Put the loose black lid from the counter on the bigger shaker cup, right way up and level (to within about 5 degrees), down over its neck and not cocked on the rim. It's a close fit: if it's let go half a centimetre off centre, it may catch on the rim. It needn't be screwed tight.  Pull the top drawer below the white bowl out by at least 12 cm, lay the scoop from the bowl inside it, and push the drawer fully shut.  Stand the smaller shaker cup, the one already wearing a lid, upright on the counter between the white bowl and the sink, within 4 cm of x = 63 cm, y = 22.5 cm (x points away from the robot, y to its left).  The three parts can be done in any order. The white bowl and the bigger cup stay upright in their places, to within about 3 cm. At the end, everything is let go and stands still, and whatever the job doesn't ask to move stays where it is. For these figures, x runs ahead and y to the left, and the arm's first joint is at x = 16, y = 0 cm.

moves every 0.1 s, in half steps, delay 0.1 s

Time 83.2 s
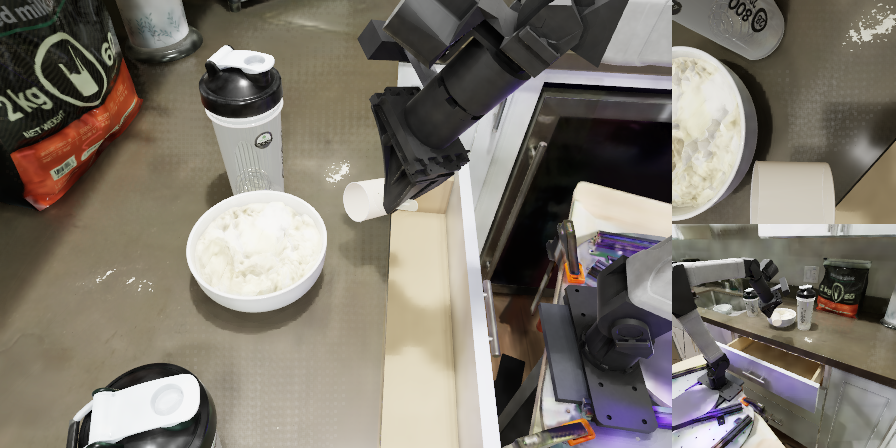C549 R518597340453586519581534547002

R582570484446574481498
R567594496454568481498
R554612503462562479498
R529632501474544478498
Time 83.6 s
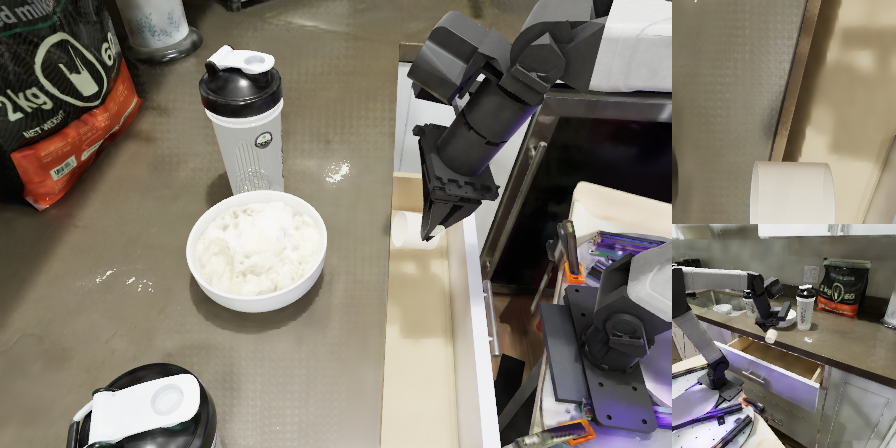C549 R531612340471595510596529505002

R498642500485528479498
R478638501491514482498
R472628503499506486498
R477600506505502495498
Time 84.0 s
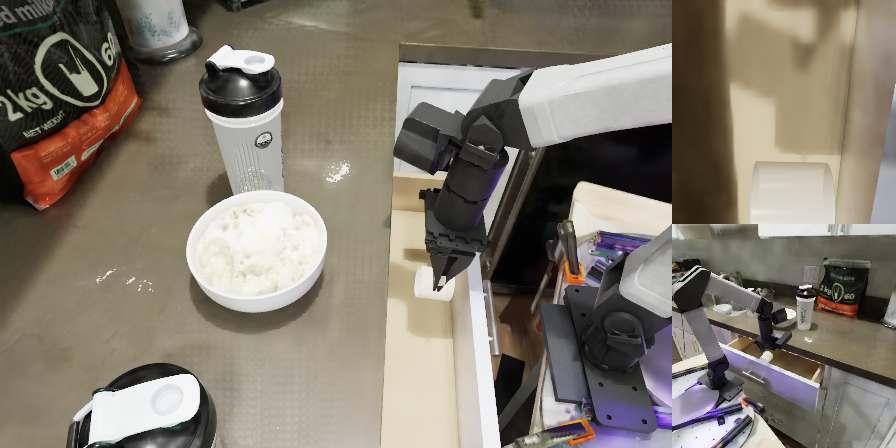C549 R536637338491600499599509488002

R483580506506502500498
R491556506506502500498
R497542505506502499498
R496522507506502500498
